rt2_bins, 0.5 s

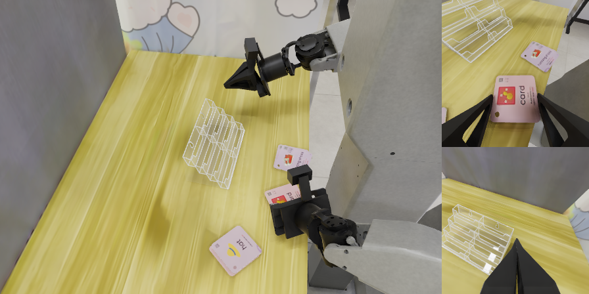R 359 -185 130, 90 19 -39, 27 -95 15, 0. L 195 70 24, 32 -71 -63, -90 -43 2, 78. Camera 290 517 740, 8 -63 -77, -99 -12 0

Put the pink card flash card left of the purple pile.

0 128 128 128 128 128 128 255 128 127 122 128 130 125 41
